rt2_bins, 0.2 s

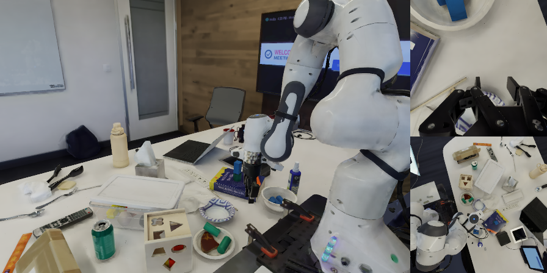R 376 -135 100, -3 2 -100, -80 60 3, 47. Camera -98 565 661, 69 -64 -34, -67 -74 2

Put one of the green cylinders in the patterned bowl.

0 133 151 127 128 128 110 119
